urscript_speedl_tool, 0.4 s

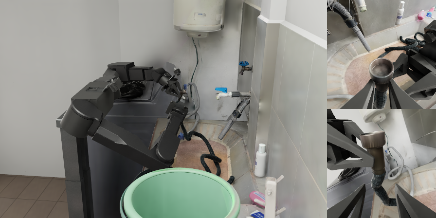R 78 625 1772, 11 -5 99, 91 42 -8, 47. L 88 575 1795, 68 58 -44, -54 0 -84, 21. Base. Camera 834, 0 34 94, 100 0 0

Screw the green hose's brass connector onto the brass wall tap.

speedl(in_tool([0.002, -0.008, 0.043, 0.01, -0.01, 0.04]), a=5) # right
rq_move(136) # right
speedl(in_tool([0.000, 0.000, 0.000, 0.00, 0.00, 0.00]), a=5) # left
rq_move(255) # left
set_base([0.000, 0.000, 0.000])
